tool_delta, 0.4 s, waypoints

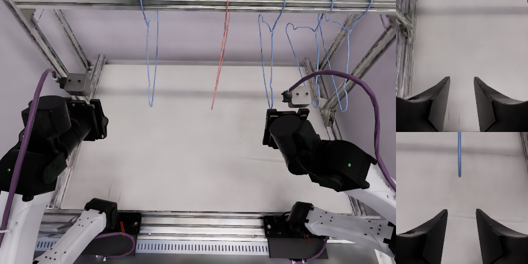R 213 546 332, 2 41 91, 100 -4 0, 42. L -267 528 340, 4 48 88, 100 1 -5, 35. Camera 853, 0 87 49, 100 0 0

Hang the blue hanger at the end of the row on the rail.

done
